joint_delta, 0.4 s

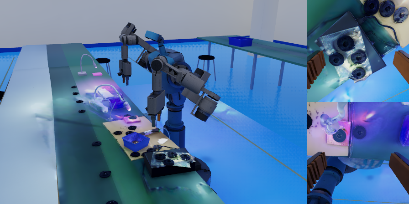R joints 55 73 -98 -53 -95 -100, 315 -160 265, 1 1 -100, 7 -100 -1, 64. L joints -50 9 -114 -109 117 5, 343 490 237, 1 0 -100, -68 -74 -1, 68. Base. Head 0 66. Camera 837 1722 827, -34 -88 -34, -93 36 0

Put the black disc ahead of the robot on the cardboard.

R500500500500500500498 B500496495 E500499
